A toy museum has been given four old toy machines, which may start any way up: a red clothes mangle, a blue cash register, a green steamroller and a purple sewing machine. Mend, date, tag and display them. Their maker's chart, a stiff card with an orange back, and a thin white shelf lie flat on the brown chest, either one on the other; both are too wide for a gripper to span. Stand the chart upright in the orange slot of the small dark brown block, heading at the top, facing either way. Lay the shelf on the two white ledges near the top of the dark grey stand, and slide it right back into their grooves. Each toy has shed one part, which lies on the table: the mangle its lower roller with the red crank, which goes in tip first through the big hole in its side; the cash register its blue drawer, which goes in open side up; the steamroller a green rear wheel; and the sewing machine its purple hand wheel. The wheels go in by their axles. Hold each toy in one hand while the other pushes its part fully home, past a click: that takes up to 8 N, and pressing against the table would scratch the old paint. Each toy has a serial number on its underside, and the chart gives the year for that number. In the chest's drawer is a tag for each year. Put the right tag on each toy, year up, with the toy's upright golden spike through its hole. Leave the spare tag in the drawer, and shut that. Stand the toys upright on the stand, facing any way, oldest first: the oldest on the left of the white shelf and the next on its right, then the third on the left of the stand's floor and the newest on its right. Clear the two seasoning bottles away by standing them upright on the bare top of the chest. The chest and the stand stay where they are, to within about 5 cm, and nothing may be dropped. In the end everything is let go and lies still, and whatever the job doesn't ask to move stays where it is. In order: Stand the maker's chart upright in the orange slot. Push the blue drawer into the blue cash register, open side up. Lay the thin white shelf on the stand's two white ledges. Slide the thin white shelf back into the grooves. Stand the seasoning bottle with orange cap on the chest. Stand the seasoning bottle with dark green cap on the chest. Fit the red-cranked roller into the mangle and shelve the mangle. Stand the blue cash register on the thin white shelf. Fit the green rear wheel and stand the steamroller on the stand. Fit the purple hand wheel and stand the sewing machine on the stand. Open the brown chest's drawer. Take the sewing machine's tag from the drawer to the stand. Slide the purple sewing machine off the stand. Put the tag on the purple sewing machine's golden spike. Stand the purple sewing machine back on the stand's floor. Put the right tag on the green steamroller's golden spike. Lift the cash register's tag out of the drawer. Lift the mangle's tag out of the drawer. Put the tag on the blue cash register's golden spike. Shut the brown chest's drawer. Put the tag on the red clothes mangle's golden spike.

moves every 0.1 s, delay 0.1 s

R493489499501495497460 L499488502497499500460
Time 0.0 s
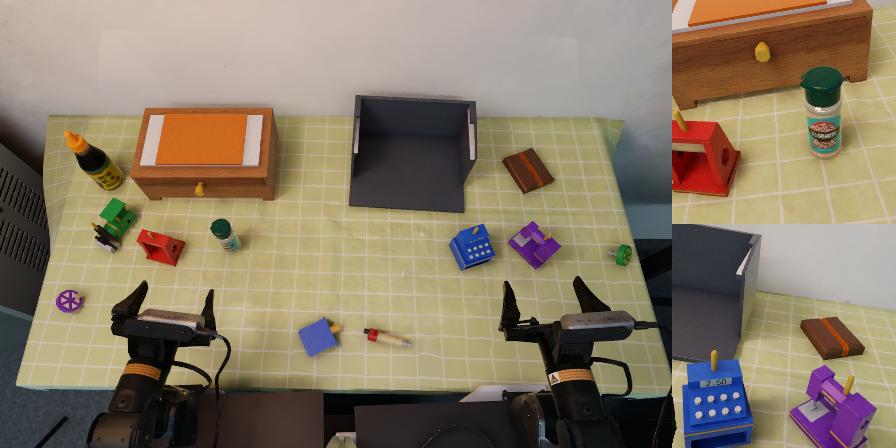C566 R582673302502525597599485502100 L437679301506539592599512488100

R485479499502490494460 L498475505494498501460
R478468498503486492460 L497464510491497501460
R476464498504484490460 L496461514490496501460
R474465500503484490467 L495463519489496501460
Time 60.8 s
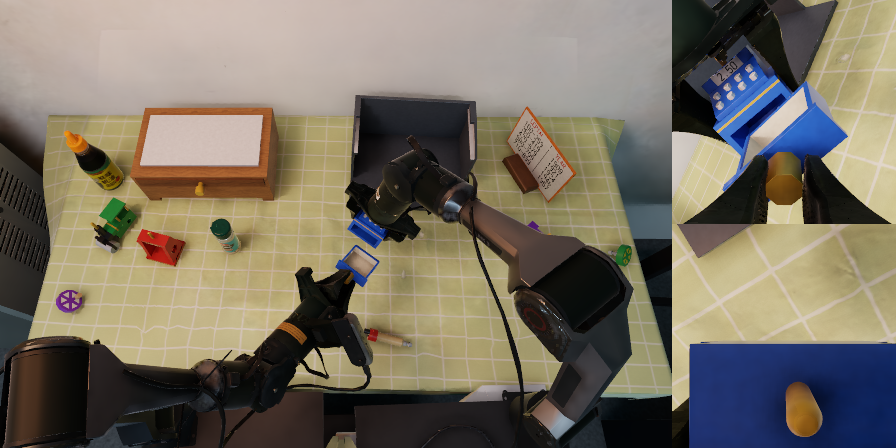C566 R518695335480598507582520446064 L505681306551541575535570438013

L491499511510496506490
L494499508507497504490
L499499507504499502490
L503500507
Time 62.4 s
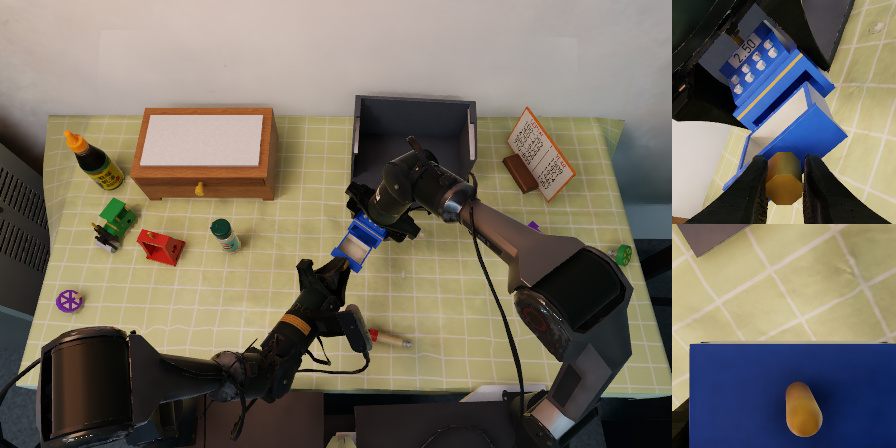C566 R518695335480598507582520446064 L504684313545537581531579447014

L502497501
hold
hold
hold
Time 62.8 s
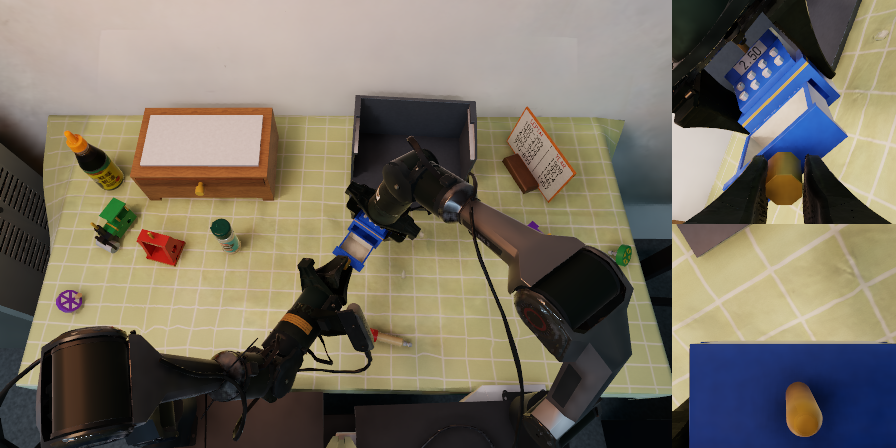C566 R518695335480598507582520446064 L505683313546536581532578447014

hold
L500503500498499501490
L500504500496498503490
L500505502496499503490
L500507503496499503490
L501506503497500501490
L502505503
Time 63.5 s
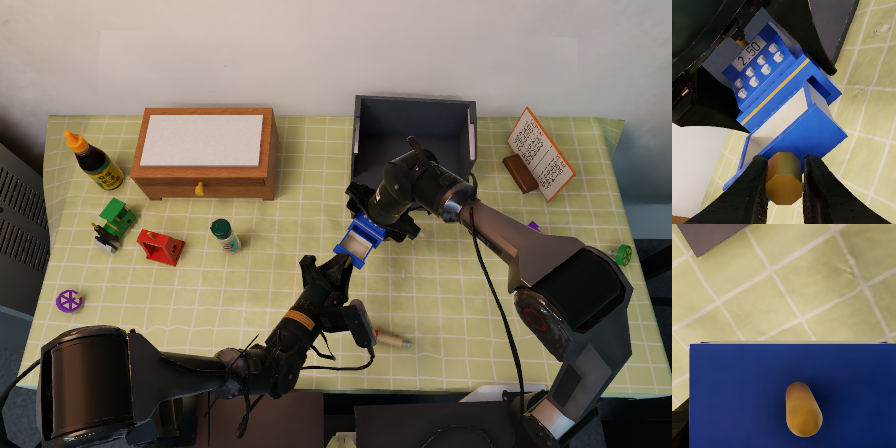C566 R518695335480598507582520446064 L505683314544538581532578446014

L502505501
L502505499
L501504498
L501504498
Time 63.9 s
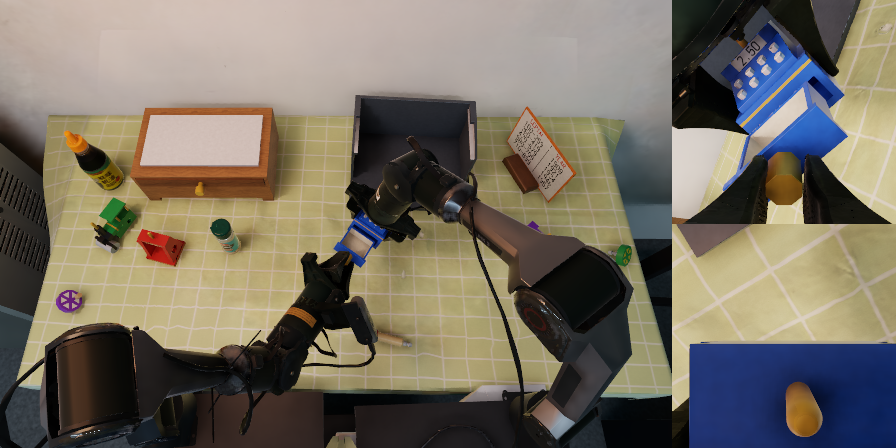C566 R518695335480598507582520446064 L505684315544538581532578446014

L501503498
L501503498
L500503498
hold
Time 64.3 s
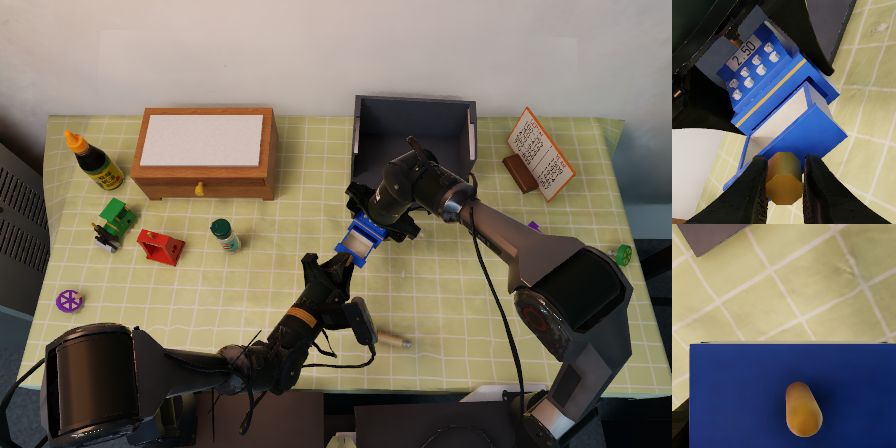C566 R518695335480598507582520446064 L506684315544539581532577445014

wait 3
L501501501
L501501502
L502502503
L502501504
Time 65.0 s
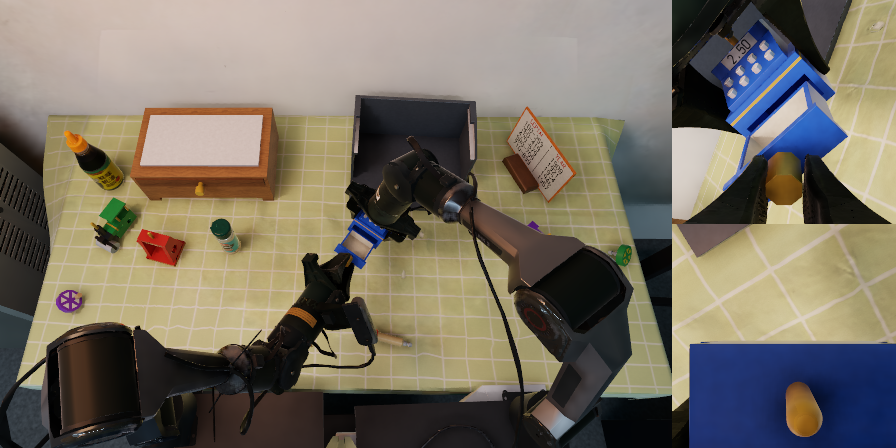C566 R518695335480598507582520446064 L506685315544540580531577444014

L503501504
L503501504
L503501504
L503501504
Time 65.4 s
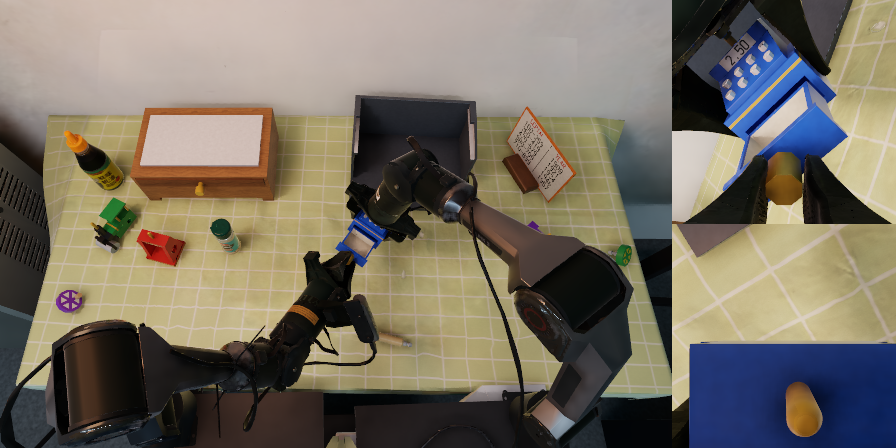C566 R518695335480598507582520446064 L506686316544540580531577444014

L503501505
L503501505
L503501504
L503502504
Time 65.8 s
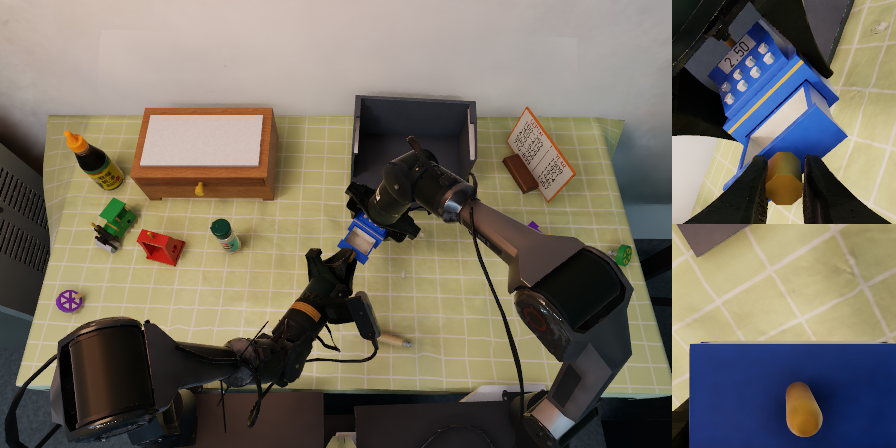C566 R518695335480598507582520446064 L507686317544540580531577444014

L503502505
L504503507
L504503507
L504503507
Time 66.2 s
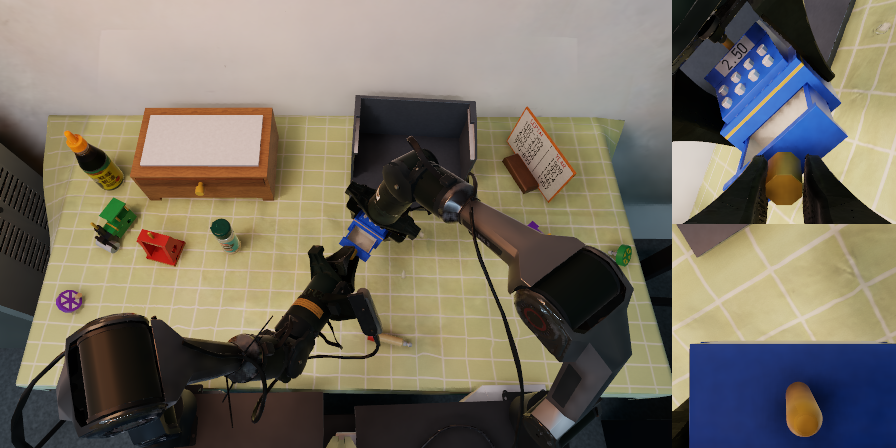C566 R518695335480598507582520446064 L508687319544540580531577444014

L504503507
L504503507
L504503507
L504503507
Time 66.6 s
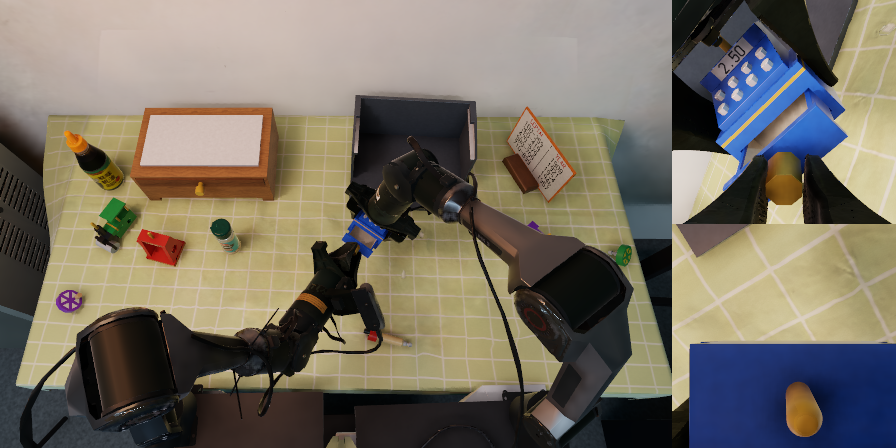C566 R518695335480598507582520446064 L509688321544540580531577444014

L504503506
L504503507
L504503507
L504503507
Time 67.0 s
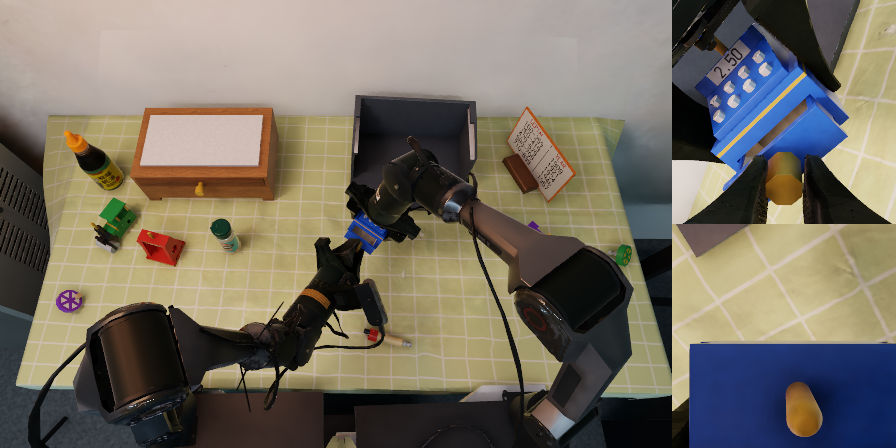C566 R518695335480598507582520446064 L510689323544540580531577444014

L504503507
L504503507
L504503507
R498499498 L503502505501499501490
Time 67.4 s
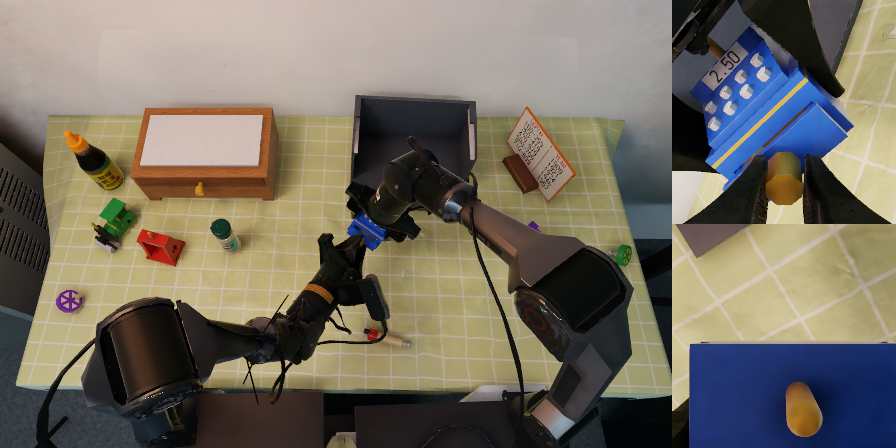C566 R518695335481598507582520446064 L512690325544540580531577444014

R495498495499499501490 L501502505
R494498493 L500502504
R492497491498498502490 L499501504
R490497489498498502490 L499502504
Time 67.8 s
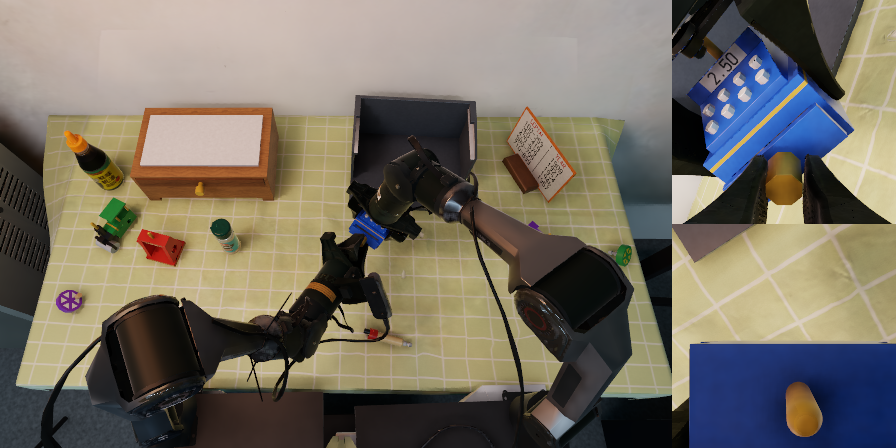C566 R518696335481598507581520445064 L512690326544540580531577444014

R490496489498498502490 L499501504
R491496488498498502490 L499501504
R490496486497498502490 L499501505
R489495484497497502490 L499501505500498500490
R487495482496497502490 L498501506
R485494480496497502490 L498501506
R484494479496496502490 L498502507
R483493476495496503490 L498502507
R482492474495495503490 L498502508
R481492472494495503490 L498502508
R480492470494495503490 L497502509
R500500500500500500490 L500500500500500500490
hold
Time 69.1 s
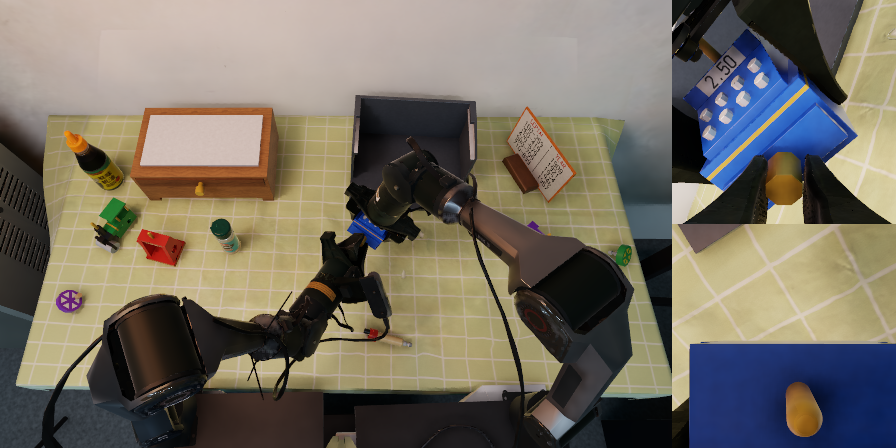C566 R517695335480598507582520446064 L512691326544540580531577444014

R498499497
R497499497
R498499498 L498499498
R498499500 L496497494
R498499500 L496497495501499501514
R498499500 L495498496501499501510
R499499501 L496498497501499500507
R499499502 L497497497
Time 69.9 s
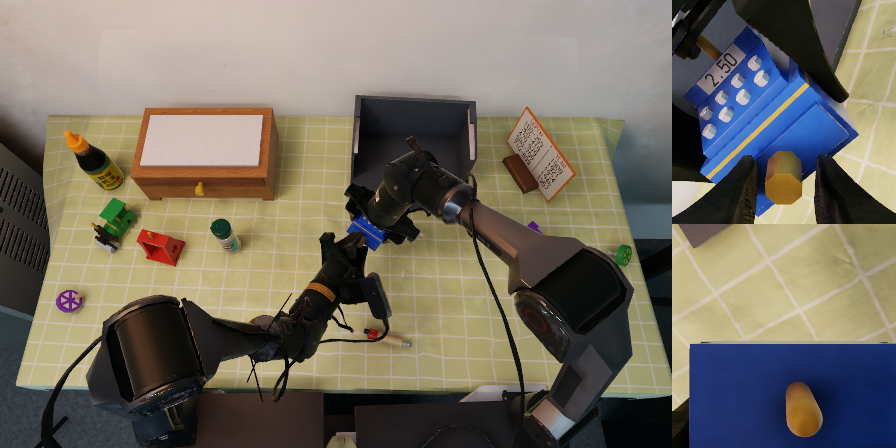C566 R517695334480598505581520446064 L512691326543541581531577444023

R499499503 L497497498
R499499502 L497497498
L496495495
L496494493
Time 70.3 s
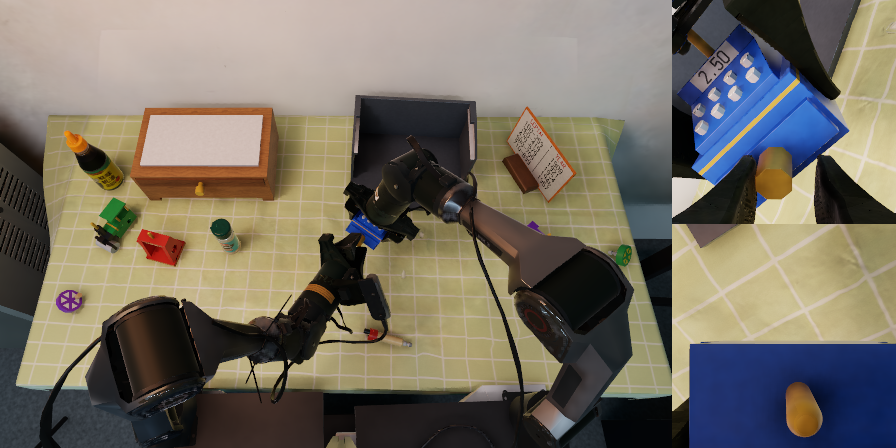C566 R517695335479598506582521446064 L511691325543540581531577445023

L495495492
L496496493
L496496493
L496495493
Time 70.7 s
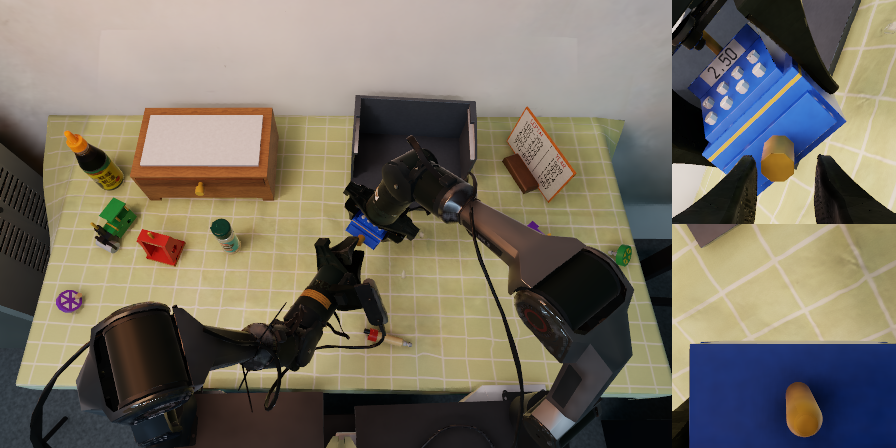C566 R517695335479598506582521446064 L510689323543540581532577445023

L496496494
L497497496
L499499498
L499499499500501501484
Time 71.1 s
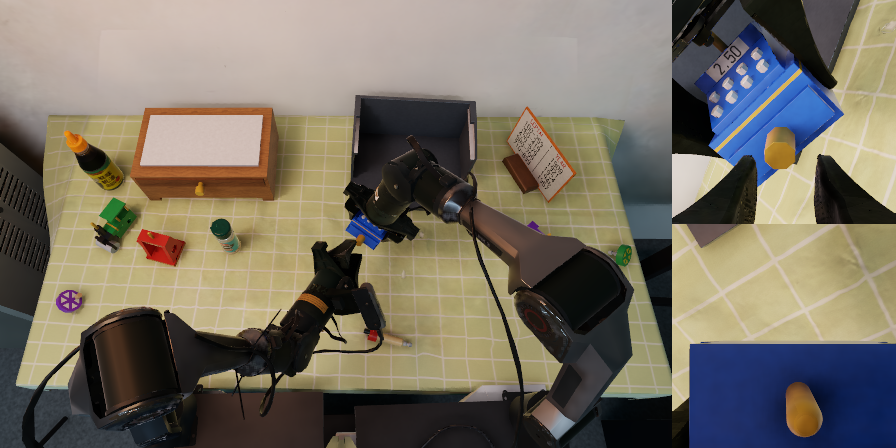C566 R517695335479598506582521446064 L509688321543540581532577445023

L500499500500501501484
L500500500500501501493
hold
hold
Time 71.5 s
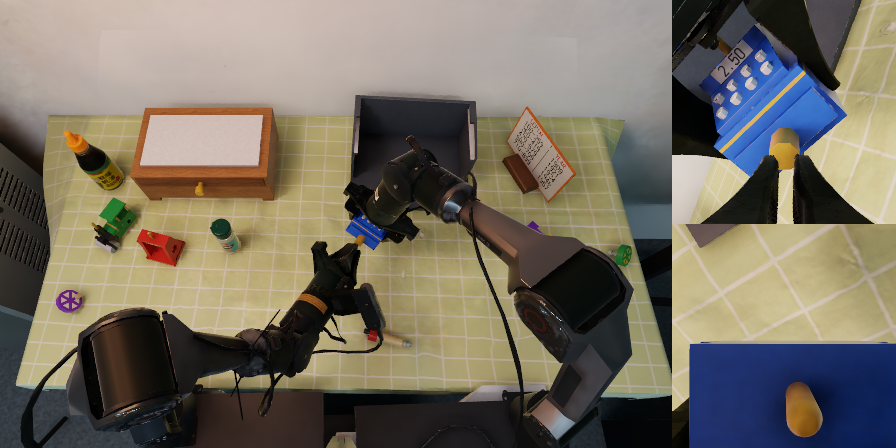C566 R517695335479598506582520446064 L509688321543539581532578445005

hold
hold
hold
hold
hold
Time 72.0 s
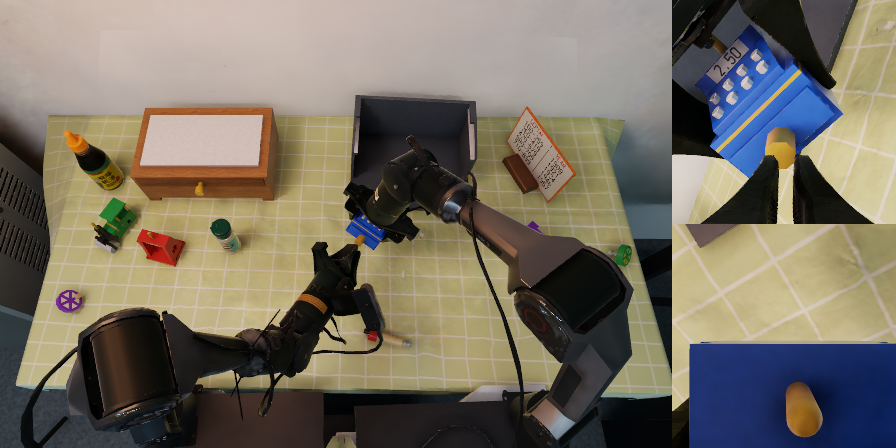C566 R517695335479598506582520446064 L509688321543540581531577445005

hold
L501501502
L502502505
L503502507
L504504507
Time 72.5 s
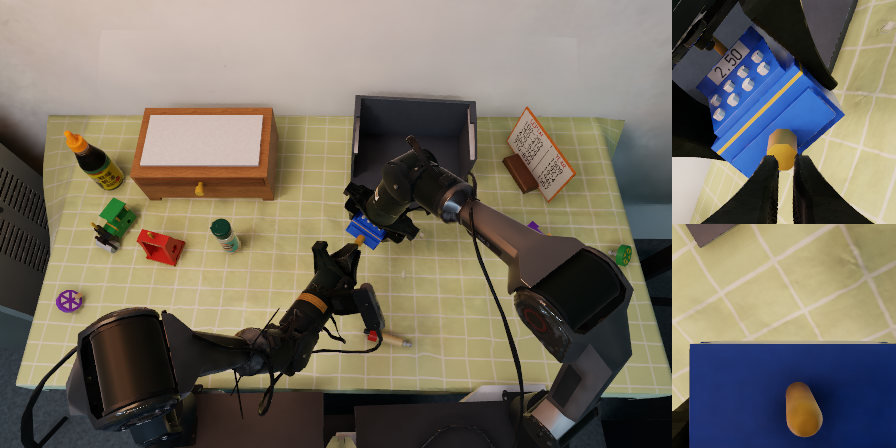C566 R517695335479598506582520446064 L509688321544540581530578445005

R499500498 L505504506
R497499495500500501490 L504503505
R496499494 L504502504
R496499493499499501490 L503502504500498499500
